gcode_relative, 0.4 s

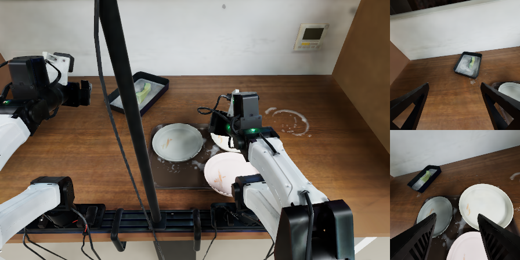R 255 -195 162, 82 22 -52, 8 -96 -28, 73. L 283 245 278, 93 0 -37, -4 -99 -11, 93. Camera -318 -102 693, 71 -1 -71, -1 -100 0

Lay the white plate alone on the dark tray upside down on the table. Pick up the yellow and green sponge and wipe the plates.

T1 G91 G1 X14.5 Y36.1 Z-41.9 A6.9 B24.5 C1.9 S34.9
T2 G91 G1 X88.2 Y-26.7 Z29.7 A1.3 B11.1 C-5.3 S78.2
